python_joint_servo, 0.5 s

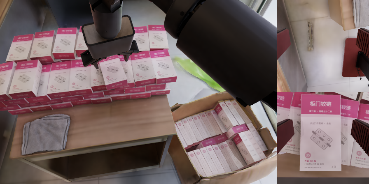R joints -21 102 78 -44 9 77 25, 606 105 636, 42 16 -89, 36 -93 0, 80. L joints 52 72 -96 -114 -47 141 -49, 372 464 682, 1 -1 -100, 0 -100 1, 86. Camera 221 -10 1075, 54 5 -84, 6 -100 -3
right.servo_j([-0.365, 1.787, 1.354, -0.763, 0.154, 1.341, 0.440])
right.gripper.move(0.080)
left.servo_j([0.902, 1.258, -1.674, -1.995, -0.819, 2.469, -0.849])
left.gripper.move(0.086)

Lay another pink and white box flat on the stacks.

right.servo_j([-0.313, 1.761, 1.307, -0.748, 0.220, 1.368, 0.459])
